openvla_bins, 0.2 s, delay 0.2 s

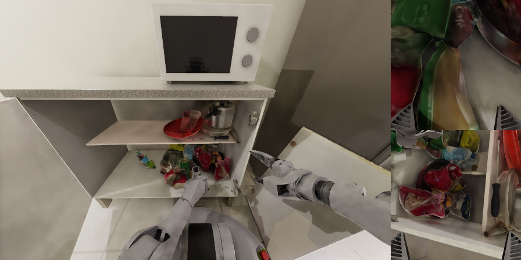R 274 166 511, -21 4 98, -13 -99 2, 119. L -11 401 866, -14 37 92, 98 -11 19, 95. Base. Camera 813, 0 -86 -51

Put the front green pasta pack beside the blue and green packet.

128 128 128 128 128 128 255 128 127 128 128 128 128 204 128 128 128
